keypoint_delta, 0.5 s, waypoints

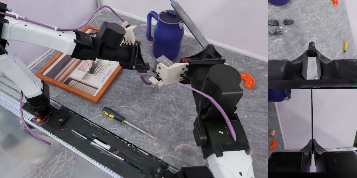R 194 358 418, -1 -3 100, 2 -100 -3, 4. L 36 564 553, 79 50 34, 59 -51 -63, 19. Camera 716, 0 78 62, 100 0 0

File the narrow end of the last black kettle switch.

R447518515512499499512508500 L495487511511451513539430495
